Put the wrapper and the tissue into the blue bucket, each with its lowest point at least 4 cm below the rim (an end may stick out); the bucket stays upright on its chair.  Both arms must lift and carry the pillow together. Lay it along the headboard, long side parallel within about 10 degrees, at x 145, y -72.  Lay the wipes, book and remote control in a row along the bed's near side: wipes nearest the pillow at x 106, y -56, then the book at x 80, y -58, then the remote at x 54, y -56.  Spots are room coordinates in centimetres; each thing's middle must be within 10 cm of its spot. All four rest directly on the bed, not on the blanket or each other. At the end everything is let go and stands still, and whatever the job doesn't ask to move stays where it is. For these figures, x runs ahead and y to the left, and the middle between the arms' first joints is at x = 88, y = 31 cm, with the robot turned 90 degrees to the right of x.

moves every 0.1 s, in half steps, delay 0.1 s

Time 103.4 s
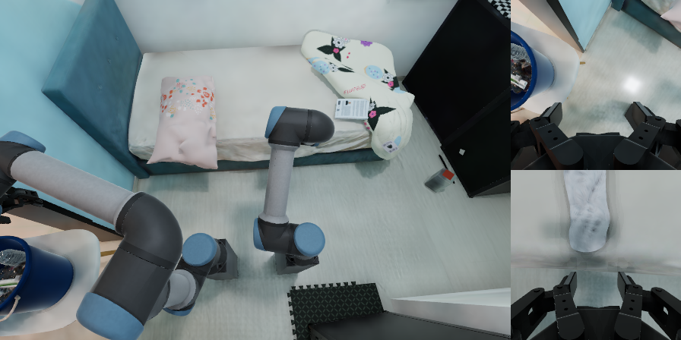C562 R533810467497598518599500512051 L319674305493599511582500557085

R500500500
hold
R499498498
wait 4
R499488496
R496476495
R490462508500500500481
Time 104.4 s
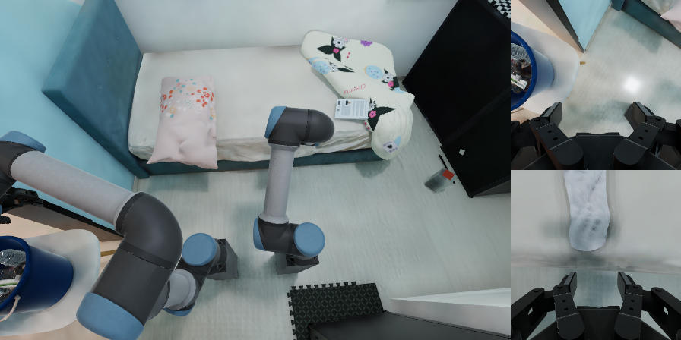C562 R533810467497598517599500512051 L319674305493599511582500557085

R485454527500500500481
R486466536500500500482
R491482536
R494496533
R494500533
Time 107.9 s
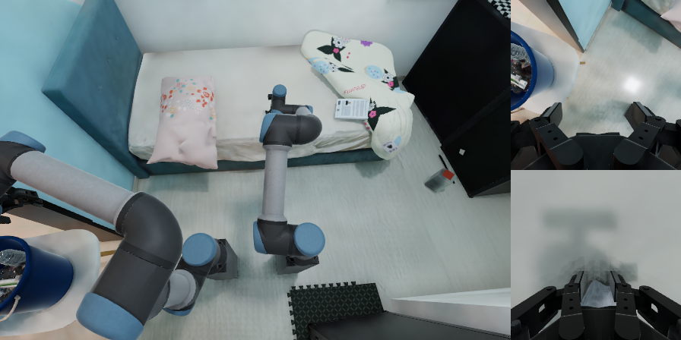C562 R525807505497598517599501512032 L319674305493599511582500557085

R506496472
R508496477
R506496478
R508496482
R506496483
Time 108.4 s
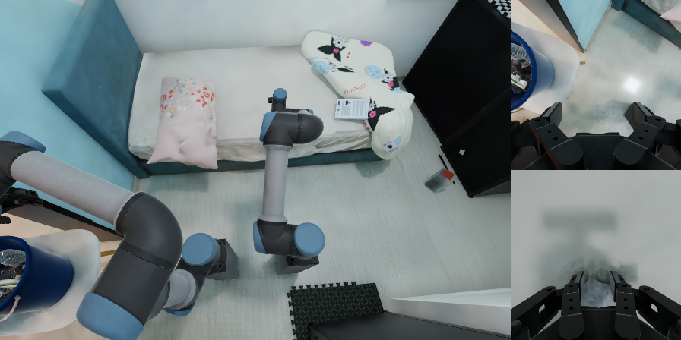C562 R525807498497599517599501512032 L319674305493599511582500557085

R507496486
R506496487
R506494489
R506494489
R507496491
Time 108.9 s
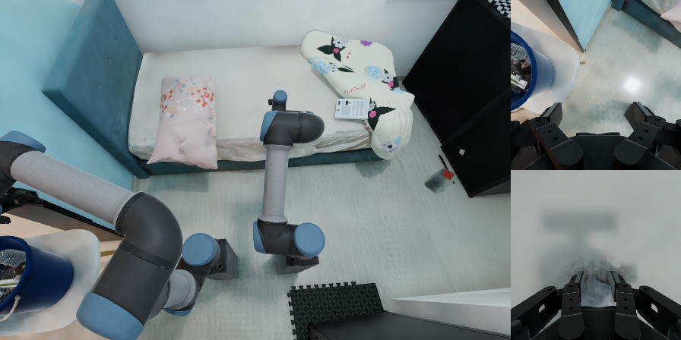C562 R525807495497599517599501512032 L319674305493599511582500557085

R507496491
R506496493
R506494493
R506496493
R506496493
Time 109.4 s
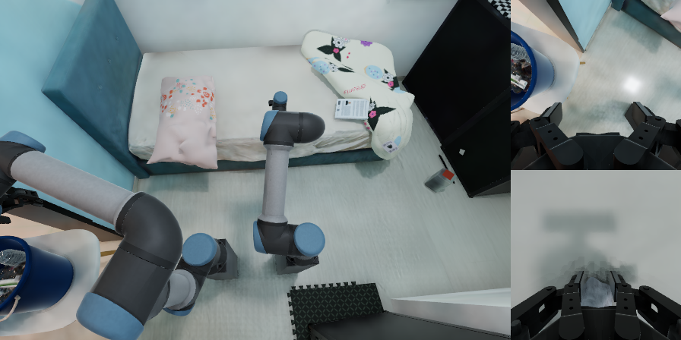C562 R526807493497599517599501512032 L319674305493599511582500557085

R505496496
R506496498
R505496496
R505496496
R505494496
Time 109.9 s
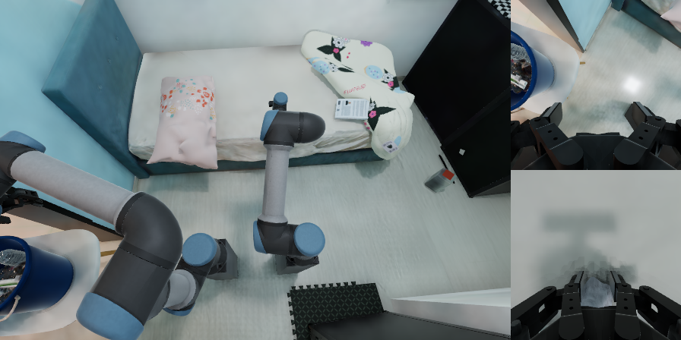C562 R526807491497599517599501512032 L319674305493599511582500557085

R505494496
R505496496
R505496496
R505496496
R505496496
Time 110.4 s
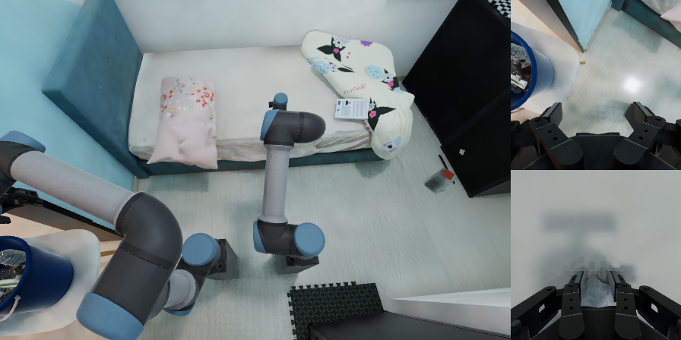C562 R526807490497599517599501512032 L319674305493599511582500557085

R506496498
R504496500
R505496502
R505496502
R505496502
R503496501
hold
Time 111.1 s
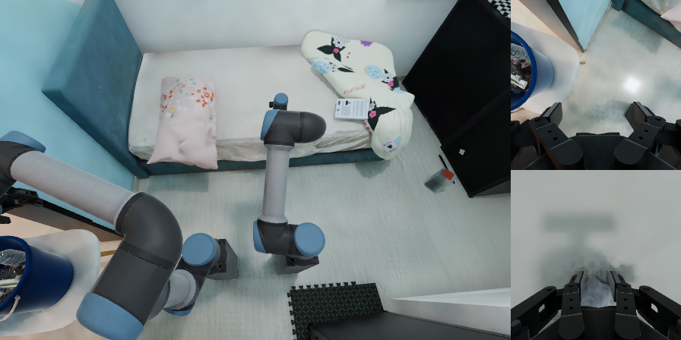C562 R526807490497598517599501512032 L319674305493599511582500557085

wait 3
R497500497
R493500492
R489500489
R487500488
R490500497500500500515
R493500503500500500515
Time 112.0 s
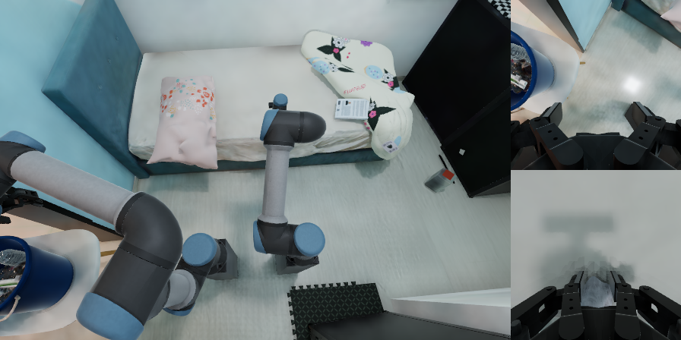C562 R525806488497598517599501512033 L319674305493599511582500557085

R494488502500506500535
R494482491500512500524
R494486479500510500520
R495496472500504500509
R495502465
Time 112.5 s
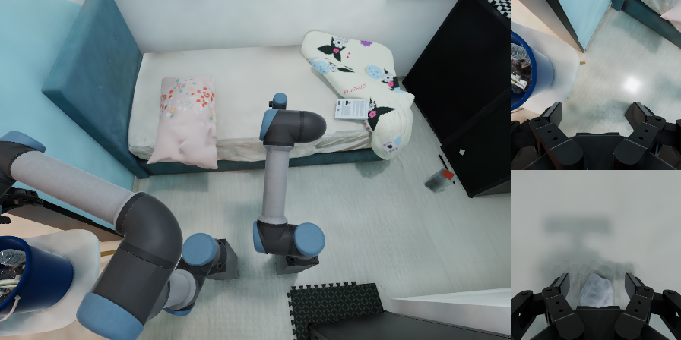C562 R525804487498598518600501507068 L319674305493599511582500557085

R496500467
R497500467
R498502479
R499502477
R499500477
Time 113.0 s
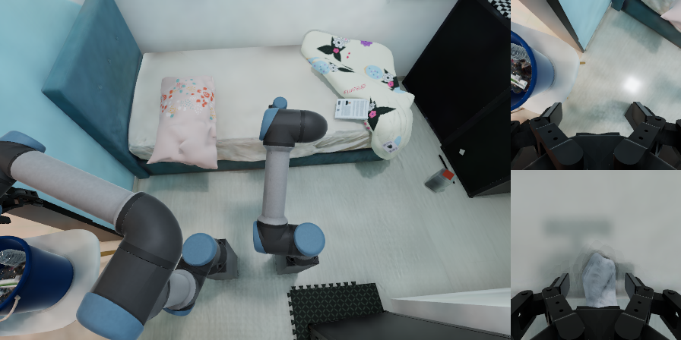C562 R525804480498598518600501507068 L319674305493599511582500557085

R501500470
R500500474
R501502476
R500500478
R500500483
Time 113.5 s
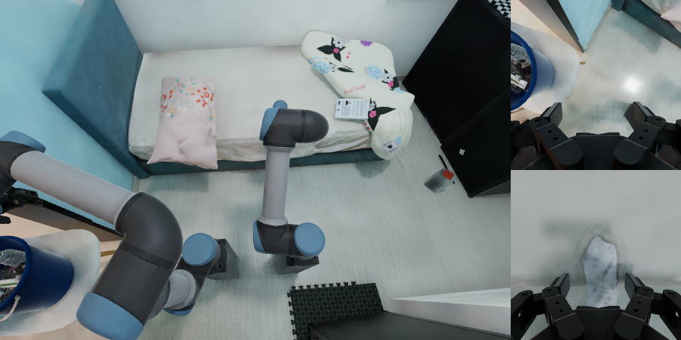C562 R525804475498598518600501507068 L319674305493599511582500557085

R500500485
R500502485
R500500485
R499500487
R499500487
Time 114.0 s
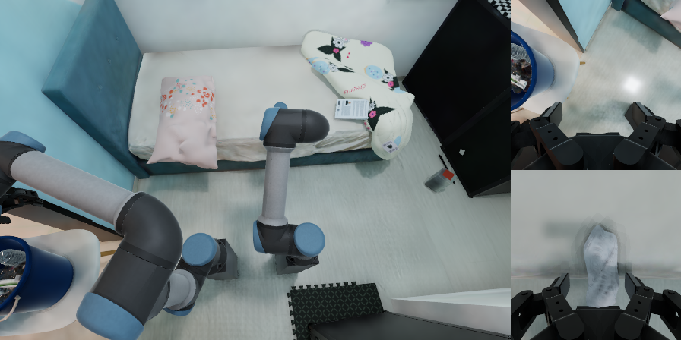C562 R525804471498598518600501507068 L319674305493599511582500557085

R500500489
R500500489
R501500491
R501502491
R501500493
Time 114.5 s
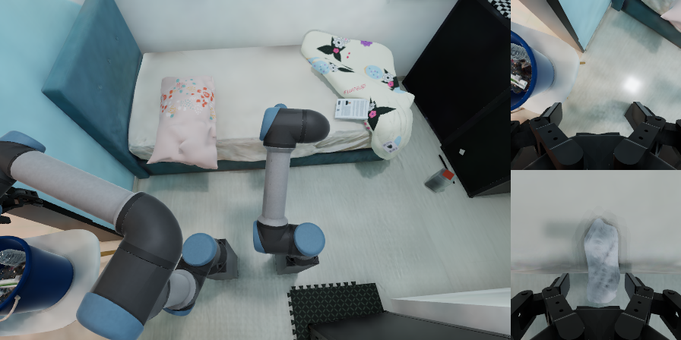C562 R525804469498598518600501507068 L319674305493599511582500557085

R500500494
R500500494
R500502494
R500500494
R500500494
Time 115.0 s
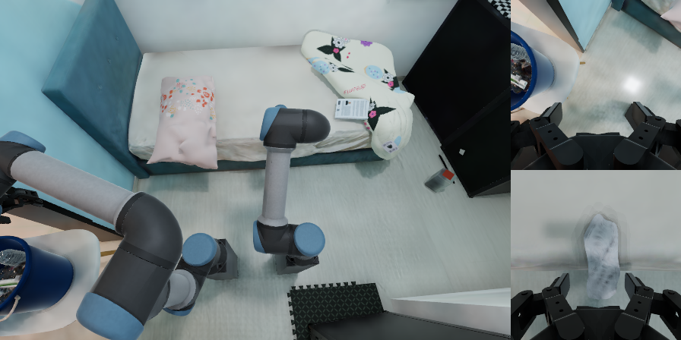C562 R525804467498598518600501507068 L319674305493599511582500557085

R500500494
R500502494
R500500494
R500500494
R500500496
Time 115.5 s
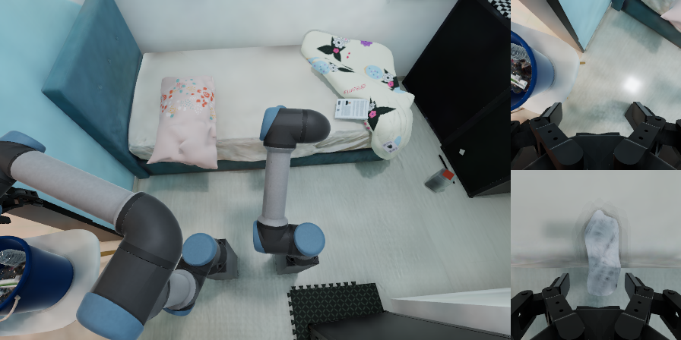C562 R525804466498598518600501507068 L319674305493599511582500557085

R500502496
hold
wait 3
R508506499
R514512499
R514522499
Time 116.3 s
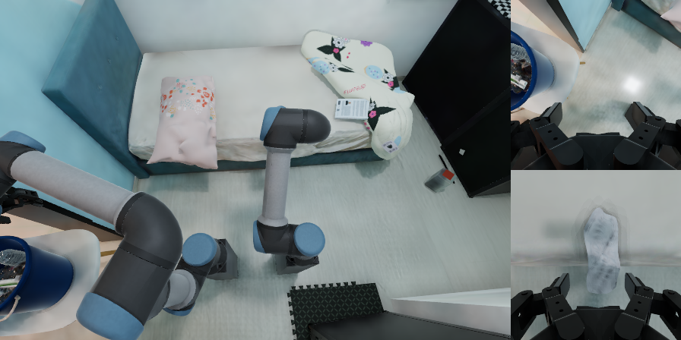C562 R526804466498598518600501507068 L319674305493599511582500557085

R507532497
R501536497
R499534498
R500524500
R499514498
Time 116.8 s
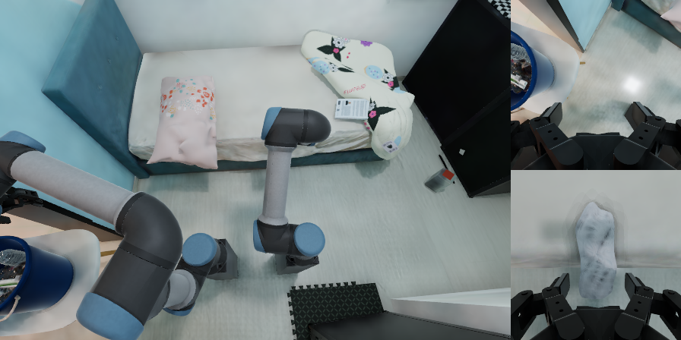C562 R527809466498598518600501507068 L319674305493599511582500557085

R500508500
R499508498
R500508500498500501460
R499508498498500501460
R499506498500500500460
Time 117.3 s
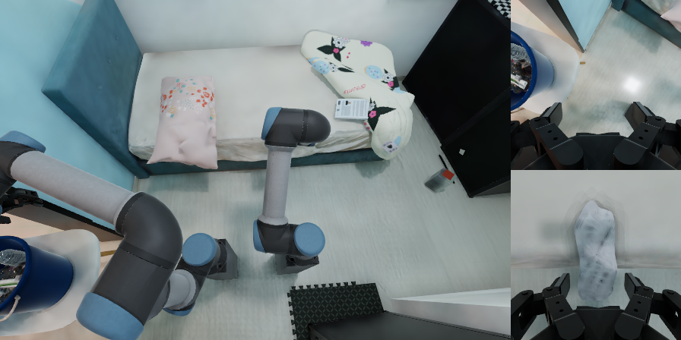C562 R527810466498598518600501507060 L319674305493599511582500557085

R499504498499500498460
R499502498499500498460
R499502498498500501460
R499502498500500500460
hold
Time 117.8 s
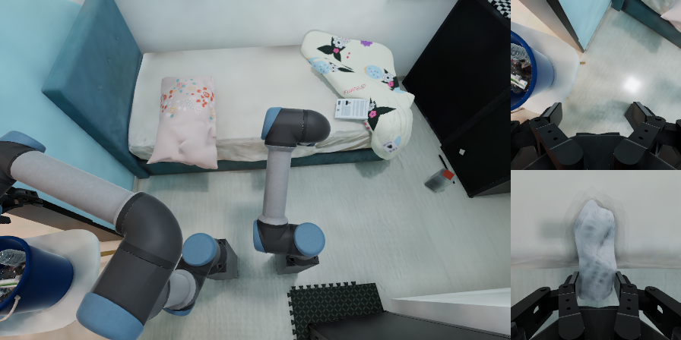C562 R527810466498598518600501507041 L319674305493599511582500557085

hold
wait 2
R499494496
R499486496
R499468496
R499454503
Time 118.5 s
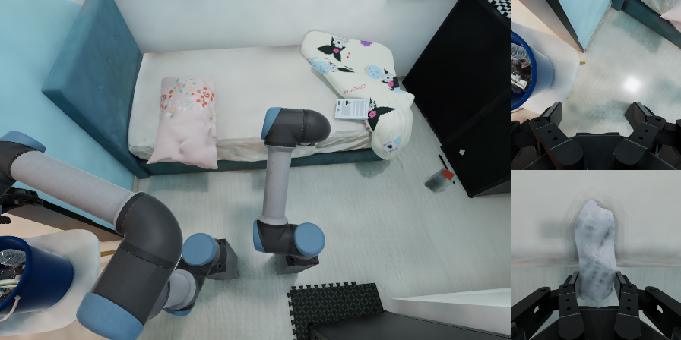C562 R527809465499598517600500507041 L319674305493599511582500557085

R499434503
R500422504
R499440503
R499468503
R499492503
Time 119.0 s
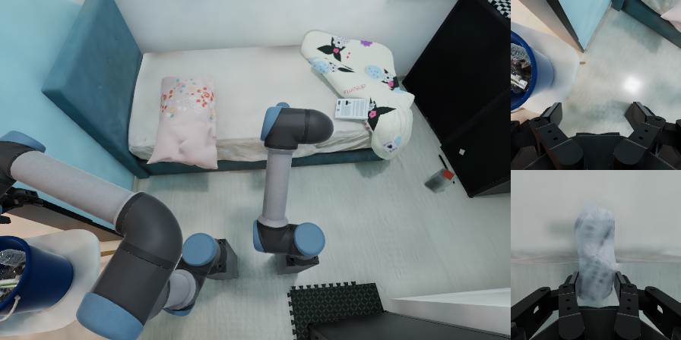C562 R527798465499599517600500507041 L319674305493599511582500557085

R499492503
R500490504
R499492503
R499494503
R499496503
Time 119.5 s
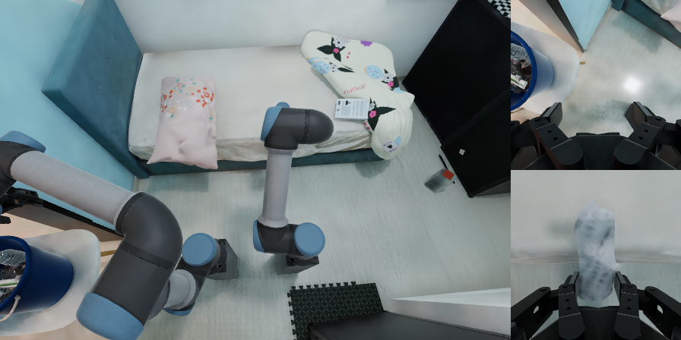C562 R527797465499598517600500507041 L319674305493599511582500557085

R499496503
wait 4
R499498503500498500490
R493498505499492503490
R485496510499482503490
R476494516498472505490
R472492522498464505490
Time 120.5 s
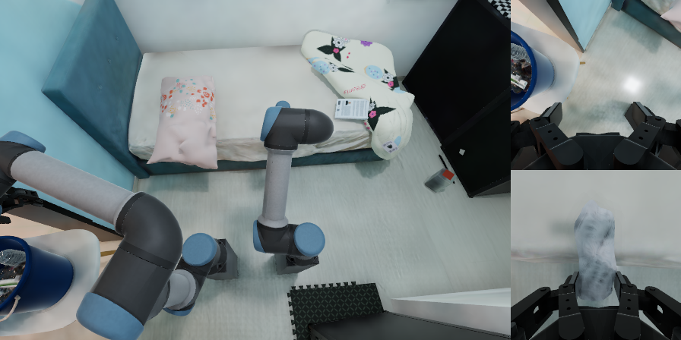C562 R525796467496598517599501514041 L319674305493599511582500557085

R465492525499458507490
R458490525499450509490
R452488526500446511490
R448486527500440511490
R445484529503440512490
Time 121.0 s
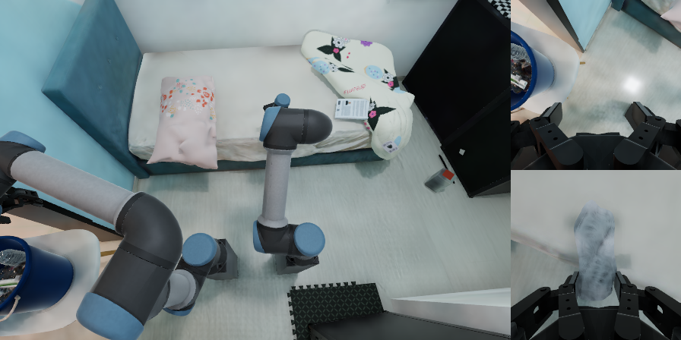C562 R516791473484598514587507548041 L319674305493599511582500557085

R445480529505436513490
R444476527508438514490
R443474525509438516490
R442474523510440515490
R446472521511442517490
